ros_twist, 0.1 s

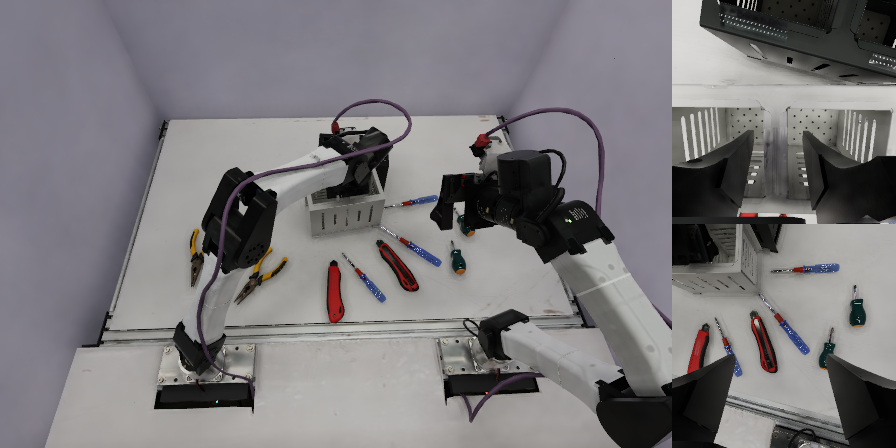R 234 -219 246, 72 25 -64, 20 -97 -15, 90. L 394 -3 112, 60 12 -79, 16 -99 -2, 47. Camera -172 47 858, 53 -3 -85, -3 -100 2

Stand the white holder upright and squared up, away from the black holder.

right_twist: {linear: {x: 0.000, y: 0.000, z: 0.000}, angular: {x: 0.00, y: 0.00, z: 0.00}}
right_gripper: {position: 0.090}
left_twist: {linear: {x: 0.001, y: -0.001, z: 0.006}, angular: {x: 0.00, y: 0.00, z: 0.00}}
left_gripper: {position: 0.042}
